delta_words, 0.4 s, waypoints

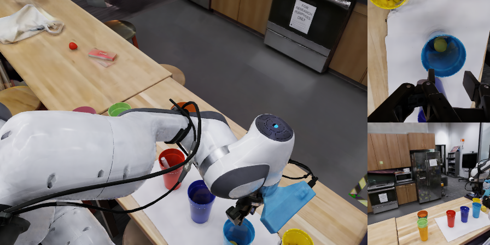R 157 727 366, 0 100 2, -78 1 -63, 44. Camera 972, 0 72 69, 100 0 0

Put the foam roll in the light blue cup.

R left 2 up 2 near 3 tipnear 1 cw 1 close 1
